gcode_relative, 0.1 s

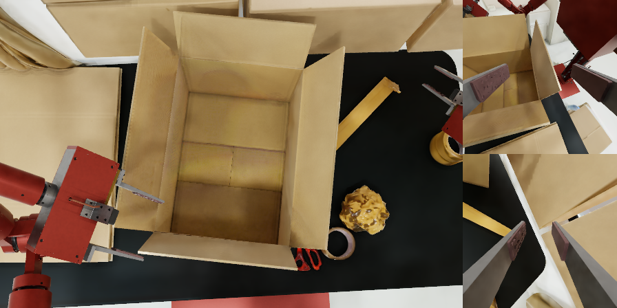R 643 -426 241, 73 43 -53, 68 -41 60, 39. L 319 206 450, -28 -70 -66, -94 35 3, 93. Camera 285 60 1221, 20 -1 -98, -4 -100 0

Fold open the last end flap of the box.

M2
